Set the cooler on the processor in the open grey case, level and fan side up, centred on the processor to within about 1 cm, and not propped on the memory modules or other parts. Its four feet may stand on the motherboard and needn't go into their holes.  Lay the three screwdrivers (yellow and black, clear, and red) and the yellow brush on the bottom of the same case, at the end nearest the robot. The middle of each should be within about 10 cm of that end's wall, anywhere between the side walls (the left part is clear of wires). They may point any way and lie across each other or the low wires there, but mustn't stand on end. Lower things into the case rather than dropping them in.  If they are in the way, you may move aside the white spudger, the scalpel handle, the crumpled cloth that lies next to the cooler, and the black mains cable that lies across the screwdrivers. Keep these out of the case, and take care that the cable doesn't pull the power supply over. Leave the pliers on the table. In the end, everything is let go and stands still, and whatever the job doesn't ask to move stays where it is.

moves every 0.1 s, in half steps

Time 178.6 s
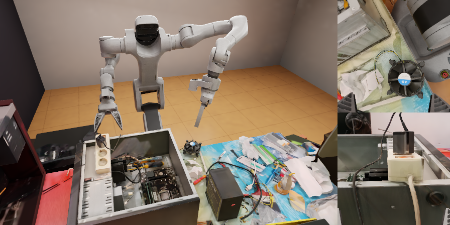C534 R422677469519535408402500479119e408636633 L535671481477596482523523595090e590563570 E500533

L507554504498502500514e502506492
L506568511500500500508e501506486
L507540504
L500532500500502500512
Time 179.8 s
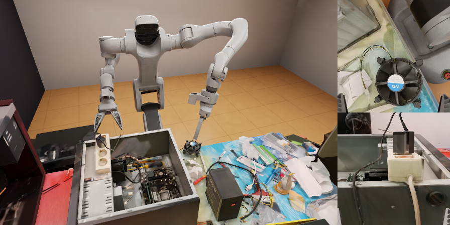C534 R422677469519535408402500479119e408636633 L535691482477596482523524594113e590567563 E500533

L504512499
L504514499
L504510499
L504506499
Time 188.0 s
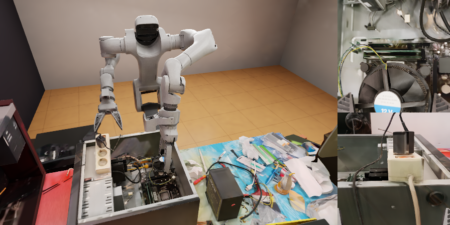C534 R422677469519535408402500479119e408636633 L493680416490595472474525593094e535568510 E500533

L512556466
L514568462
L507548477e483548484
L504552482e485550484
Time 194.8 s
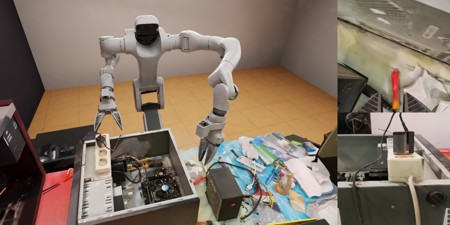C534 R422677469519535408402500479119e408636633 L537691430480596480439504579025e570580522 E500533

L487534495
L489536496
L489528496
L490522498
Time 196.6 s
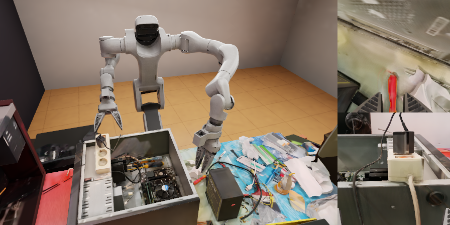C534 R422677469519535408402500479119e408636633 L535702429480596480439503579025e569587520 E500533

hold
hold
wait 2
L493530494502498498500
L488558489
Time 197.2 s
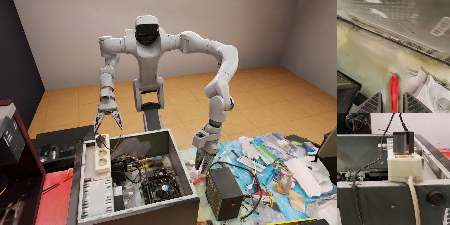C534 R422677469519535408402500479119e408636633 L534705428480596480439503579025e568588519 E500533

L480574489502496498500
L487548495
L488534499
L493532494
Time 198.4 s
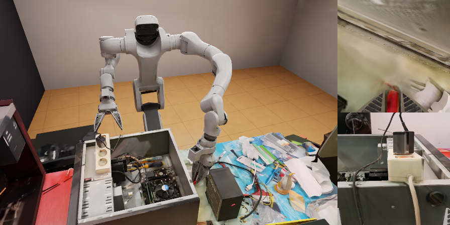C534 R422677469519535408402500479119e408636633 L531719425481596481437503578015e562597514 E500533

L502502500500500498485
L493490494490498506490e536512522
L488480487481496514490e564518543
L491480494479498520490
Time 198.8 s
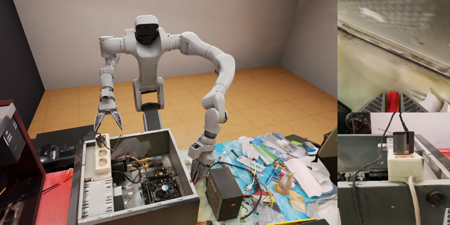C534 R422677469519535408402500479119e408636633 L528716422475593472436506577015e569599519 E500533

L487478493480500524490
L484472490480502526490
L486472491480504528490
L486472491481504529490
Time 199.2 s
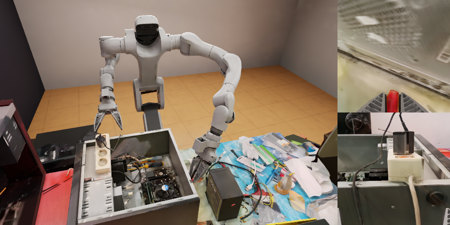C534 R422677469519535408402500479119e408636633 L525711420461583461437507577015e578602528 E500533

L486472491481502529490
L484472490480502528490
L485474493480502528490
L489458496488502520490
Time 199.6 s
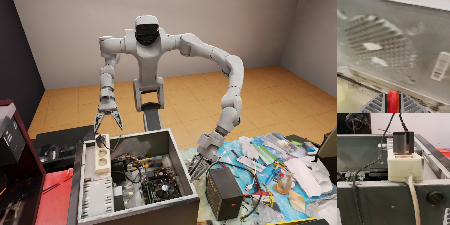C534 R422677469519535408402500479119e408636633 L522704418444567451438505578015e584608535 E500533

L496442499494502511490
L497452497497500505490e511498517
L499478496e506506510
L498510508
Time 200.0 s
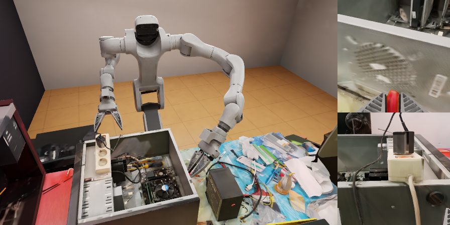C534 R422677469519535408402500479119e408636633 L521697417442563449438505578015e586607538 E500533

L499508506
hold
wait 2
L502470511511504488490
L504440521520506476490
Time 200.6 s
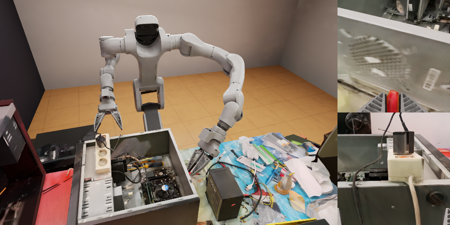C534 R422677469519535408402500479119e408636633 L522697419443567452438503579015e585606538 E500533

L501410516521508470490
L500410518521508468490
L499408516521508468490
L497410516523510468490
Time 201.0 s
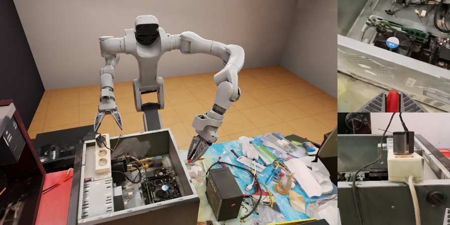C534 R422677469519535408402500479119e408636633 L522681426459587471444501583015e578588529 E500533

L489416514521508470490
L479422514521508470490e406418443
L459438518513512478490
L440448520507514487490
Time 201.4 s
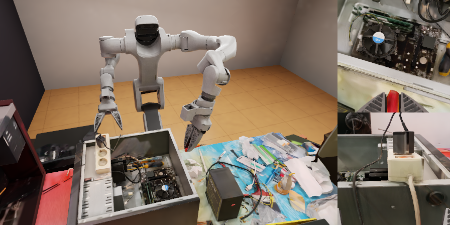C534 R422677469519535408402500479119e408636633 L517668430473595485450499587015e564574520 E500533

L450464522504512493490
L444478521501512496490
L436492521498512498490e475474494
L425496525500514500490e471476494
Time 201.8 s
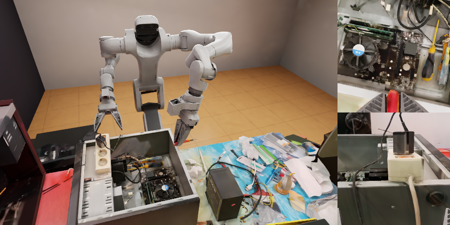C534 R422677469519535408402500479119e408636633 L507666434475596489456499590015e559570518 E500533

L452490512498510500490
L450494514498510500490
L437496519500510500490
L423498526502512500490
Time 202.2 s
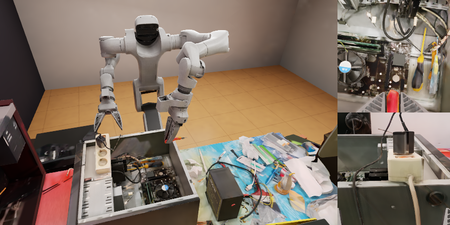C534 R422677469519535408402500479119e408636633 L495664438474596490463500593015e555568517 E500533

L447500519500510500490
L449504520500510500490e477486495
L438504523500510500490e469484493
L425496523498514500490
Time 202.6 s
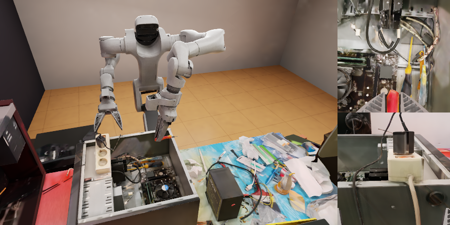C534 R422677469519535408402500479119e408636633 L484665442474596492470500595015e550566515 E500533

L448496515500510500490
L458518515502508500490
L453540517504508501490
L446552523505508503490
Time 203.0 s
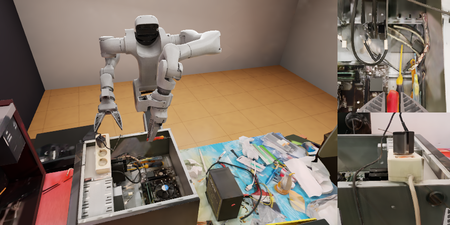C534 R422677469519535408402500479119e408636633 L476668445474596494475499597015e546567513 E500533

L462562516505506503490
L481572510505502503490
L492578507508500502490
L497554505e490524490
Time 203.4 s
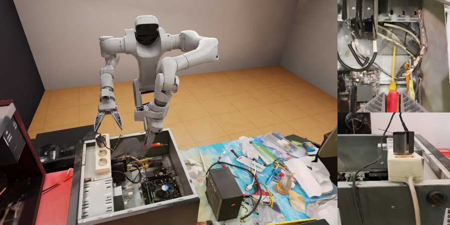C534 R422677469519535408402500479119e408636633 L471682447472596499476495597015e543576509 E500533

L495552505506502501490
L490562506505500503490
L490576510507500504490
L494554507
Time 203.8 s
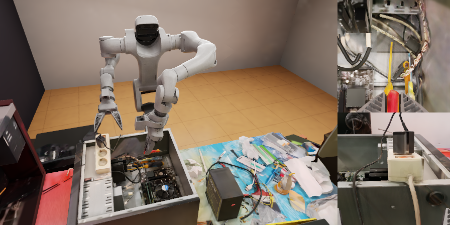C534 R422677469519535408402500479119e408636633 L470693448471596502477491597015e541581507 E500533

L492554510508502502490
L487558514512500503490
L486562517511500504490
L486550515509502504490
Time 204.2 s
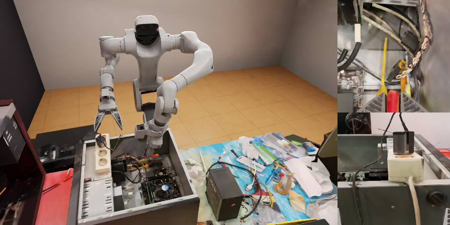C534 R422677469519535408402500479119e408636633 L469704451469595509477483596015e537588505 E500533

L494532511506502501490
L493524505
L493526505
L495528505502500500490
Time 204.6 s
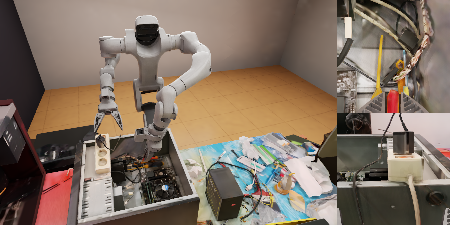C534 R422677469519535408402500479119e408636633 L467709452469594511477481596015e535591505 E500533

L495522503
L496516501
L498514502
L498514502
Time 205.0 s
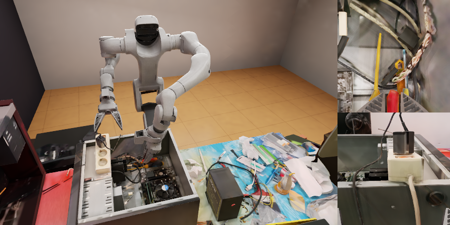C534 R422677469519535408402500479119e408636633 L467712453469594512477480595015e534593504 E500533

L498514500
L498514500
L498514500
L498510500
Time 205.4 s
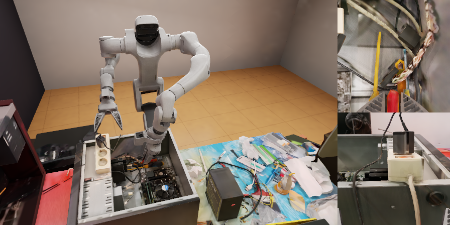C534 R422677469519535408402500479119e408636633 L466714453469594512477480595015e534595504 E500533

L500506500e504510501
L500502498500500500514
L500502502502500500508
L502502500500500500507
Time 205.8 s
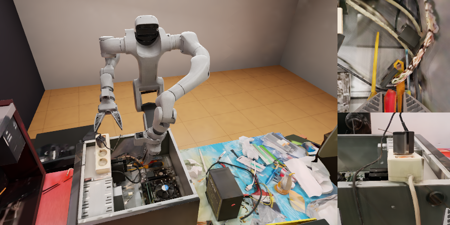C534 R422677469519535408402500479119e408636633 L466715453469594512477480595022e534596504 E500533

hold
hold
hold
hold
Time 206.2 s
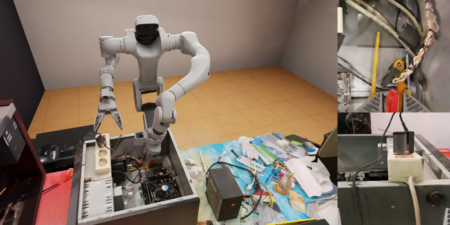C534 R422677469519535408402500479119e408636633 L466715453469594512477481595022e535595504 E500533

hold
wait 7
L506454489496500499500
L517410479490500498500
L527382469485500495505
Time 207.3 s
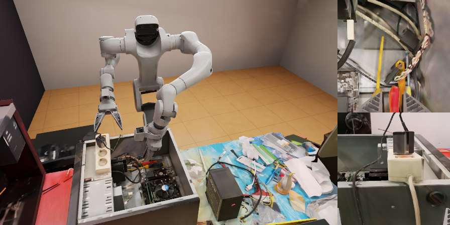C534 R422677469519535408402500479119e408636633 L469705451470595508477485596022e538589505 E500533

L538384467481498492505
L550388470486498487536e519428518
L563394475494498480534
L567398474496496479540
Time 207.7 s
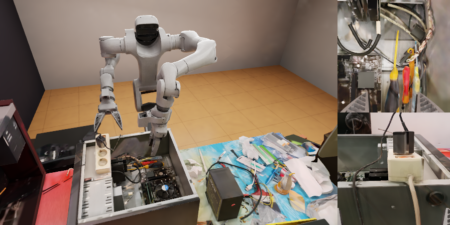C534 R422677469519535408402500479119e408636633 L479685446479598501475494597061e540575509 E500533

L570398470497496477533
L570396470497498477540
L566394469494498478538
L535432479494500489524
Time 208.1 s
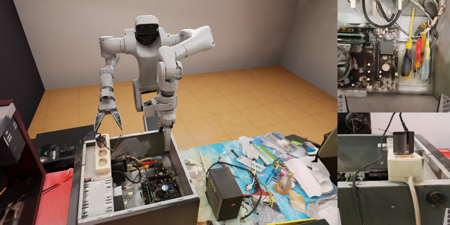C534 R422677469519535408402500479119e408636633 L492669442493600500472498596110e533563512 E500533

L508470491497500495509e483472513
L500494500e487486505
L496492499
L496496501
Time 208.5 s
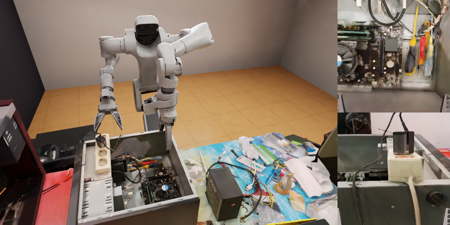C534 R422677469519535408402500479119e408636633 L494665440495600499472500596118e531560513 E500533

L498498502
hold
hold
hold
hold
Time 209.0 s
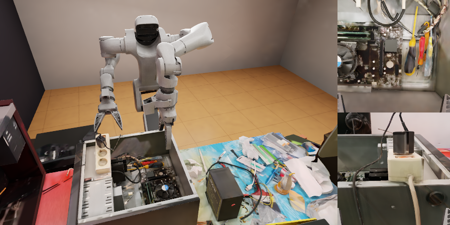C534 R422677469519535408402500479119e408636633 L493665440495600499472500596118e531560513 E500533

hold
hold
hold
hold
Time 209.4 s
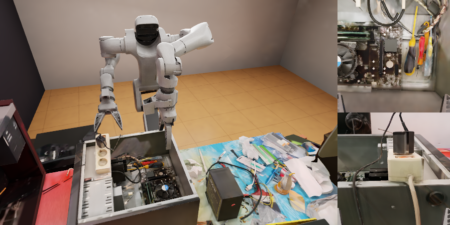C534 R422677469519535408402500479119e408636633 L493665440495600499472500596118e531560513 E500533

hold
hold
hold
hold
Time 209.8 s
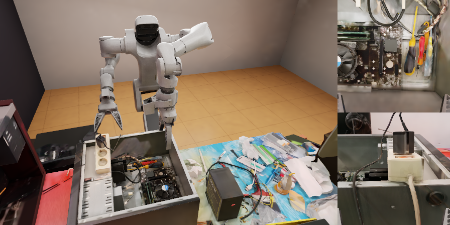C534 R422677469519535408402500479119e408636633 L493665440495600499472500596118e531560513 E500533

hold
hold
hold
hold
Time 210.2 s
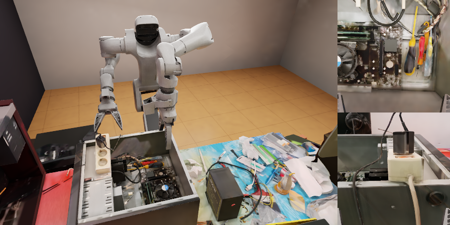C534 R422677469519535408402500479119e408636633 L493665440495600499472500596118e531560513 E500533

done
